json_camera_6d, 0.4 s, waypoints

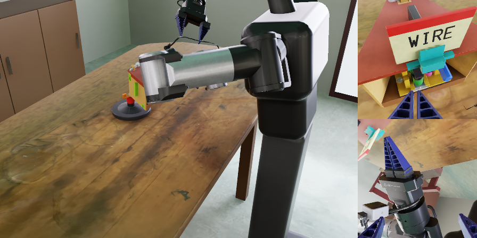R 43 -308 1418, -16 95 -27, 88 26 39, 76. L -67 -128 1382, -64 6 77, 70 -37 61, 6. Camera 788, 0 -86 -51
{"right": {"position": [0.043, -0.308, 1.418], "rotation": [-0.442, 0.172, 0.880, 0.882, 0.262, 0.392], "gripper": 0.076}, "left": {"position": [-0.067, -0.128, 1.382], "rotation": [-0.319, -0.928, -0.192, 0.702, -0.368, 0.610], "gripper": 0.006}}

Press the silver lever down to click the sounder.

{"right": {"position": [0.043, -0.308, 1.418], "rotation": [-0.442, 0.172, 0.880, 0.882, 0.262, 0.392], "gripper": 0.075}, "left": {"position": [-0.058, -0.128, 1.371], "rotation": [-0.321, -0.927, -0.193, 0.702, -0.370, 0.609], "gripper": 0.040}}
